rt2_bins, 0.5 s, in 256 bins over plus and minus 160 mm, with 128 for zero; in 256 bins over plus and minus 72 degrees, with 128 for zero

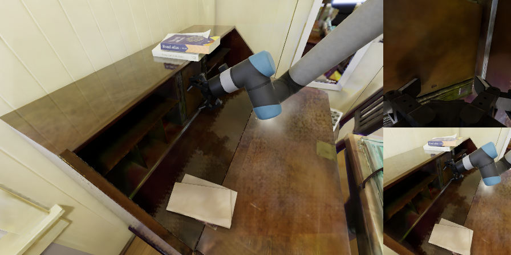R 717 -37 94, 81 10 -57, -57 -6 -82, 85. Camera 423 419 444, 42 -59 -69, -85 -52 -7

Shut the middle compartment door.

0 105 126 131 127 128 129 1
